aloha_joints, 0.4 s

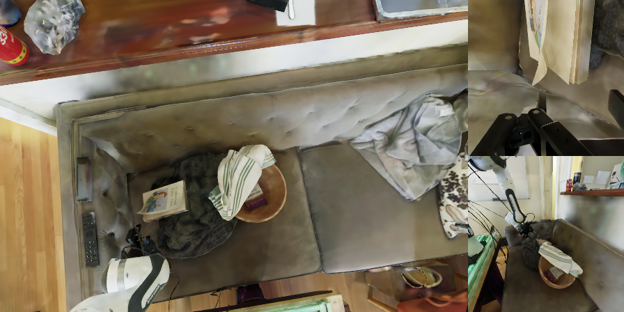R joints 60 54 -9 -116 -122 152 73, 383 363 -115, 63 3 -78, -75 -25 -61, 63. Camera 450 3 1028, 15 -3 -99, -16 -99 0
[1.050, 0.950, -0.158, -2.029, -2.136, 2.661, 1.266, 0.71]

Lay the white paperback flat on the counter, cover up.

[1.042, 0.970, -0.148, -2.023, -2.165, 2.666, 1.302, 0.72]
